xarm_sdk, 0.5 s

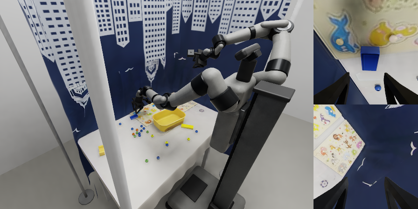R 348 -180 432, 70 -21 -68, 46 -59 66, 50. L 625 143 66, 16 26 -95, -95 30 -7, 47. Camera -187 735 772, 59 -60 -55, -72 -70 0
right.set_servo_cartesian([348.2, -179.7, 432.4, 135.9, -18.7, 55.3])
right.set_gripper_position(470)
left.set_servo_cartesian([624.6, 143.2, 65.5, -175.5, 17.1, -106.3])
left.set_gripper_position(442)

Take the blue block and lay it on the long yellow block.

right.set_servo_cartesian([348.0, -179.9, 432.3, 135.9, -18.7, 55.2])
right.set_gripper_position(477)
left.set_servo_cartesian([622.6, 139.8, 37.9, -176.3, 17.1, -107.3])
left.set_gripper_position(454)
